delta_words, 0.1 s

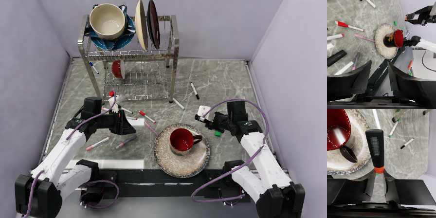R 235 820 414, -50 72 48, 28 -39 88, 25. L -130 792 367, 80 51 31, 60 -65 -47, 54. Camera 956, 2 86 51, 100 -2 0

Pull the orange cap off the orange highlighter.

R left 59 up 35 near 5 tipaway 18 ccw 19 tipleft 6 close 25 L right 39 up 41 near 19 tipnear 16 tipright 23 open 1
